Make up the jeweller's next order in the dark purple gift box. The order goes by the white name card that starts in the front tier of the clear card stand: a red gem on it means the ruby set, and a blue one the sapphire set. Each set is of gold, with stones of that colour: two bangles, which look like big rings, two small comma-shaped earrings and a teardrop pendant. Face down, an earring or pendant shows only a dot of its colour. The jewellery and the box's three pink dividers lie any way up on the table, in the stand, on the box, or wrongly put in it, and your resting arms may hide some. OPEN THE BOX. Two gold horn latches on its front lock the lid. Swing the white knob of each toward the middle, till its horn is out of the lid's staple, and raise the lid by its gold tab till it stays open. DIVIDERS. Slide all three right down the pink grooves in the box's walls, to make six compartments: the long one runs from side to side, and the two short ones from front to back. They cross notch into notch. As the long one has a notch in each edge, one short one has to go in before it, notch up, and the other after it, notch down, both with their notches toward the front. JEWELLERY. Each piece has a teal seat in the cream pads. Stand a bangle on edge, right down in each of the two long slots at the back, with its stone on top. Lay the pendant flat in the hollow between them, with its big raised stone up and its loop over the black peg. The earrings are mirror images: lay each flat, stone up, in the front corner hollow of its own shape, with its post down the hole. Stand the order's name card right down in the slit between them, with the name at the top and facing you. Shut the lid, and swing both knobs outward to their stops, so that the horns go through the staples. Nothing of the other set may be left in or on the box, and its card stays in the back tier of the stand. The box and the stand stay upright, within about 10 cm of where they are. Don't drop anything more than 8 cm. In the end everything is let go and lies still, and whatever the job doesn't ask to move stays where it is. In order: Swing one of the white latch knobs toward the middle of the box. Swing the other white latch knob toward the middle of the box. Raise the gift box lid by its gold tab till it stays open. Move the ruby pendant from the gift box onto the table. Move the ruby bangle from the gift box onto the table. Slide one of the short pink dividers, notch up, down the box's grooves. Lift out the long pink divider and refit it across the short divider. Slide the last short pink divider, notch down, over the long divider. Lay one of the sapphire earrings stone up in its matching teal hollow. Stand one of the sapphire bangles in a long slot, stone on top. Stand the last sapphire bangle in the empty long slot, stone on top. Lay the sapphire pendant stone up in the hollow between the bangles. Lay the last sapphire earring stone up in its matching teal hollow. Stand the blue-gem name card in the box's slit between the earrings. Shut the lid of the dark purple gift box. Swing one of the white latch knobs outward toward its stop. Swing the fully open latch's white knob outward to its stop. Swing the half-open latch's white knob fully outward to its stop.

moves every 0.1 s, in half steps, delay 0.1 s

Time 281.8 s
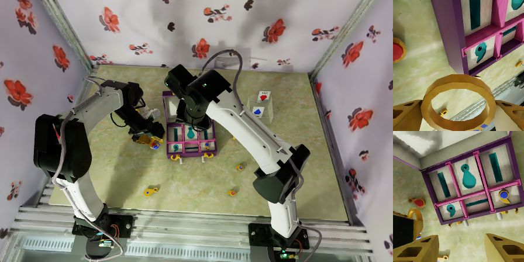C562 R499648338484596522595521476037 L466677335555579472582443501060

R390566504528516526500 L544448527404404473500
R395572517528516532500 L542446529404412473500
R398538535533514540500 L540448533404416471500
R419494546531512538500 L534454532420434474500
R443472542526510530500 L528460528436448474500
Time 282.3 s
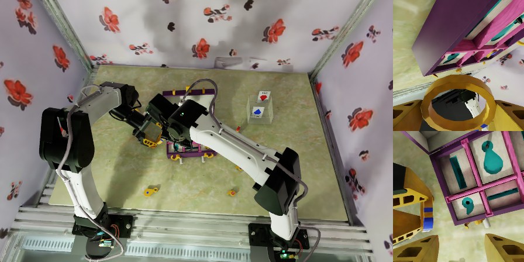C562 R487662332481594529592527473037 L471676339576558472558456569060

R460468531520506523500 L519468519458466479500
R469476520515504517500 L513472513475478482500
R473484516511502513500 L507476510485486485500
R475488512509502511500 L505478508489490487500
R479492510507500510500 L504480506491492487500
